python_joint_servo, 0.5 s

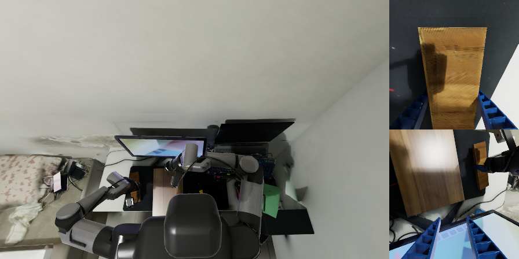R joints -89 -39 72 -100 92 -60 -6, 345 110 255, 2 47 -88, 3 88 47, 39. L joints -29 77 -58 -102 -112 -54 42, 277 380 29, 0 -1 -100, -21 98 -1, 65. Camera 76 -38 1239, 48 -1 -87, -2 -100 0
right.servo_j([-1.546, -0.675, 1.263, -1.749, 1.600, -1.041, -0.111])
right.gripper.move(0.039)
left.servo_j([-0.502, 1.351, -1.006, -1.777, -1.958, -0.950, 0.738])
left.gripper.move(0.065)

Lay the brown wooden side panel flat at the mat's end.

right.gripper.move(0.040)
left.servo_j([-0.503, 1.336, -1.015, -1.761, -1.969, -0.953, 0.751])
left.gripper.move(0.025)
